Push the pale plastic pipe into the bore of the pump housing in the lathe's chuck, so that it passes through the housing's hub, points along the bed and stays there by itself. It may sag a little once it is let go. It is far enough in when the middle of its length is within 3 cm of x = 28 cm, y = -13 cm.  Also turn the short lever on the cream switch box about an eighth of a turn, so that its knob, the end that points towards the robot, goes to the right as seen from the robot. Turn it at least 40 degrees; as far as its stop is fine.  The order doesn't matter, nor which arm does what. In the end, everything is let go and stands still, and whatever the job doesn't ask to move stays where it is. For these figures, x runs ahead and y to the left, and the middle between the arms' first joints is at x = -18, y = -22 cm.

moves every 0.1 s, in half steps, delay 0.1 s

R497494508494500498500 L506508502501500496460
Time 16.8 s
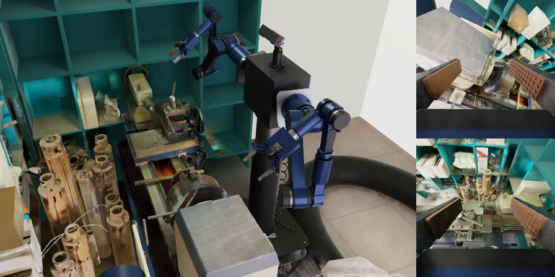C534 R444717761427564474466499594075 L534716518426562474442460571071

R493486514488500498500 L509516505501500492460
R482472532474498495500 L518532509506500485460
R474462546462498492500 L527548512508500477460
R460452549450498490500 L539558516510500472470
R450446548445498488500 L546566519514500469484
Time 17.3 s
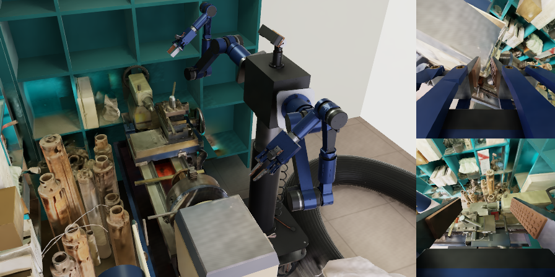C534 R438711772433560455468532589075 L541728521439576480435466568000

R435450525442498485500 L549566518514500469500
R425454502438496483500 L551564519514498469500
R422488497453500483500 L549560518512496468500
R441494474471498487500 L528536510505498481500
R428490446460496487500 L530536511507500481500
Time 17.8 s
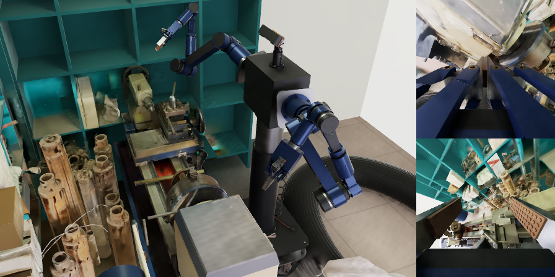C534 R422707772442547434475568569075 L552741525458590487427475564000

R398504435455500483500 L538548514510498478500
R392528430463502478500 L542554513510494474500
R388530422467500479500 L534552511507494475500
R391532421469500480500 L530552507506494477500
R392534422472502479500 L525552503505492481500
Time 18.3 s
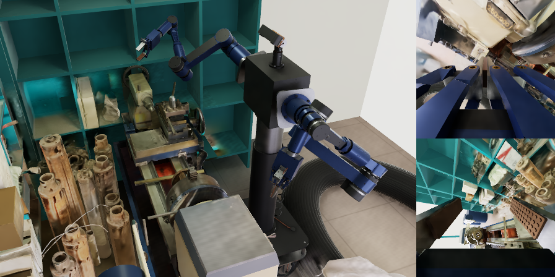C534 R393713754448531421491590542075 L559753527476597494421484559000

R394532422475500480500 L523552500504492482500
R394530418475500480500 L519554501504492484500
R395530416477502481500 L519556501504492484500
R398530413477504481500 L522560499504492484500
R400530412477506481500 L522562499504494484500
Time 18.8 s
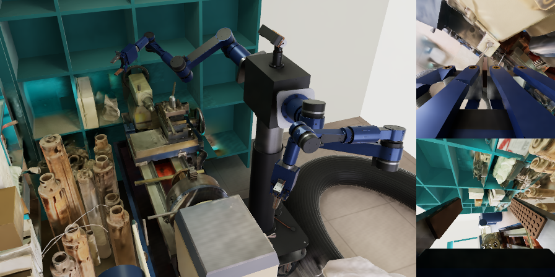C534 R362723729451522416512598518075 L563768525490599495414494551000

R404530407480506480500 L522566498505492487500
R408530404480508480500 L522570498507492488500
R411528401480510480500 L528568500507492488500
R415530400480510480500 L525564501505492491500
R420532398482514480500 L521552501505494493500
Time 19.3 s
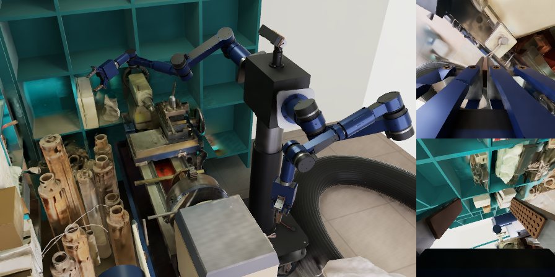C534 R338733702447517417533595499075 L568784522498600498410499544000

R425536398484516479500 L519542505505494493500
R433540392485516477500 L512530507
R441542395485520477500 L508518507
R452546395486522475500 L504510508
R460552394486522474500 L502504507
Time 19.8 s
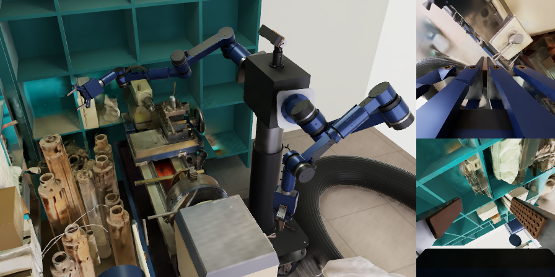C534 R322747672437520425551583479075 L570790522500600499409500542000

R478556404488524474500 L499502508
R488558412490526475500 L499502508
R504562420492524476500 L499502508
R514560433492522476500 L500502506
R523562444495522479500 L499502504
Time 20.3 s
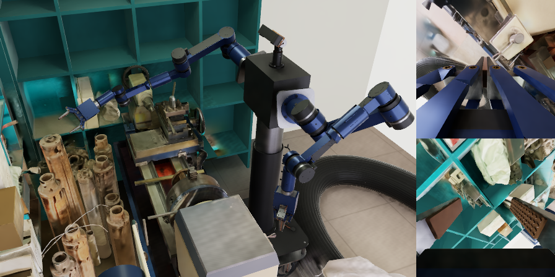C534 R322764650427530439562568460075 L570790522500600499409500542000

R531560452495522479500
R544564457495522479500
R551566461495522479500
R560570475493524478500
R579578472493526474500
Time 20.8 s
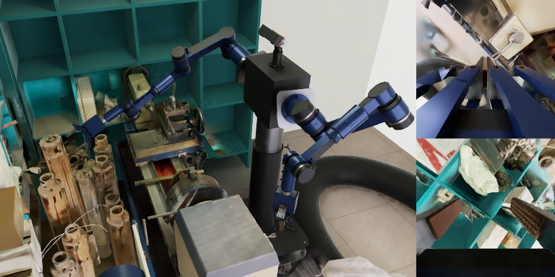C534 R334780639423541452564553444075 L570790522500600500409500542000

R589572484494526476500
R605576488492526476500
R611570499492524476500
R615566506493524474500
R620560515493524474500
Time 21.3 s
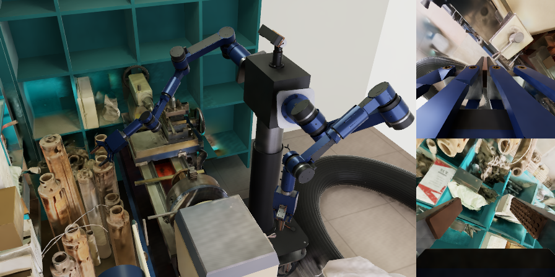C534 R367801636426558467558532425075 L570790522500600500409500542000

R623556520492522476500
R623552526491520478500
R625550531492520476500
R626546534494518476500
R625542536493518478500
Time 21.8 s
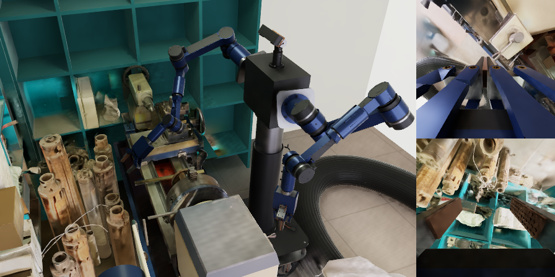C534 R398813641434570474550515414075 L570790522500600500409500542000

R627540538493520478500
R628540539494520476500
R628538539494518476500
R628538541493518478500
R618534539492516480500
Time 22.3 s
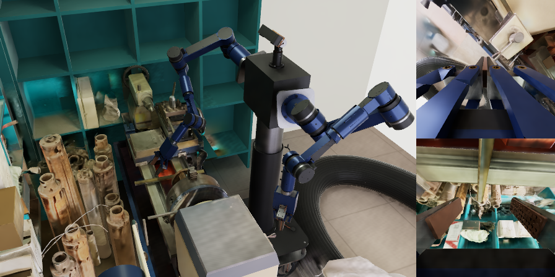C534 R437824651447582479534497406075 L570790522500600500409500542000

R610530537494514481500
R586522532497512484500
R567518527499510487500
R542512520499508491500
R524508515500504496500
